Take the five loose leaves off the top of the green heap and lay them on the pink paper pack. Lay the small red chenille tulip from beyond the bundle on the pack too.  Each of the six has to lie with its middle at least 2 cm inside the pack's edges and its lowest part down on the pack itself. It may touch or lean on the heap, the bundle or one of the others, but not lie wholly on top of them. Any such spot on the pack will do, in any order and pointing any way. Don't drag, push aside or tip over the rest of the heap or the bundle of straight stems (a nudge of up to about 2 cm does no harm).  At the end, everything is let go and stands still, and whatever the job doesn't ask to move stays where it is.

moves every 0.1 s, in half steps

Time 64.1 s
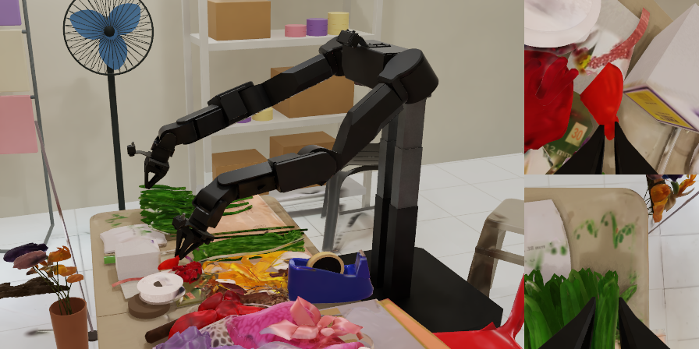C520 R407682710459591491477499597022e484615760 L443698620449582473423471557009e539642647

R501454503 L498450506
R499468504 L500470500
R492484510 L501488492
R497498509 L509504488
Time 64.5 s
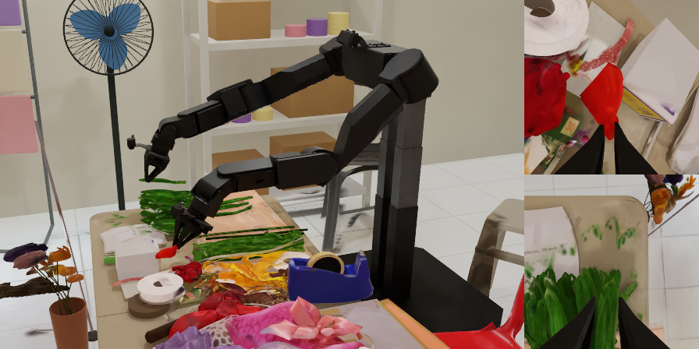C520 R408676708459591489476501597022e483614763 L441691622448581473424471558009e540643648

R498502510 L509506488
R497502509 L508506490
R498502510 L507506494
R498502510 L505506498
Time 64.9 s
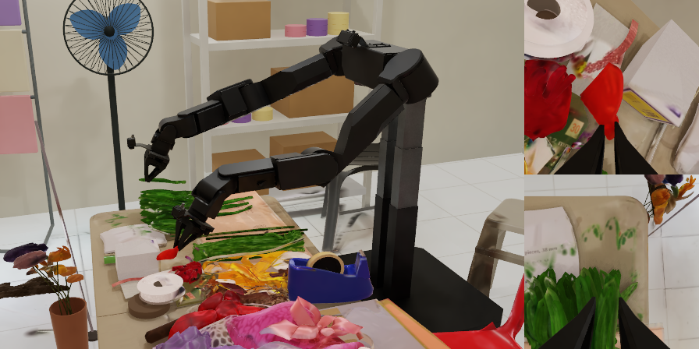C520 R408676708459591489476501597022e483614763 L442692620448581472424472558009e540643647

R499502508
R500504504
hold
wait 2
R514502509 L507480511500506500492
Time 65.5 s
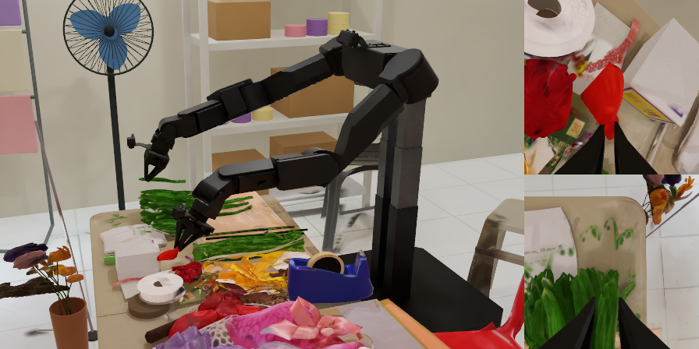C520 R408675709459590490477500597022e483614765 L443692621449582472424472559009e541644647

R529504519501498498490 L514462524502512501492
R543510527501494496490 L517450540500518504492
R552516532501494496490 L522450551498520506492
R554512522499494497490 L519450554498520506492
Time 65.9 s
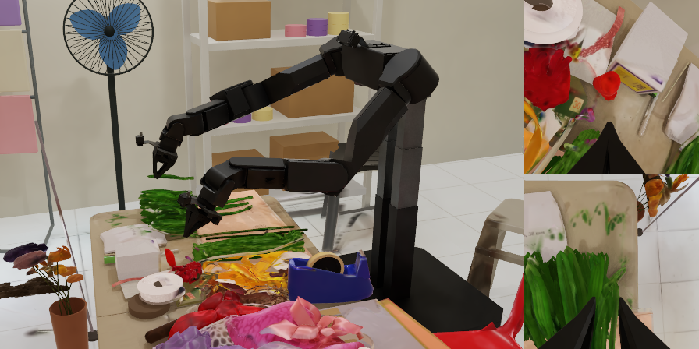C520 R415676716460591491477500597022e483617776 L448685628447582479431473567000e548650645

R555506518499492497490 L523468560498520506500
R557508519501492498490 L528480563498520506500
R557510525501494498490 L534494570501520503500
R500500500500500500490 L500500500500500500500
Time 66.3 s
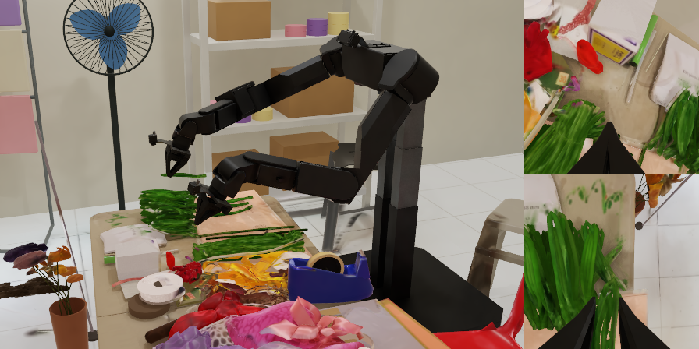C520 R423677721462592490474500597022e485620786 L454683640444582485440472575000e554655645

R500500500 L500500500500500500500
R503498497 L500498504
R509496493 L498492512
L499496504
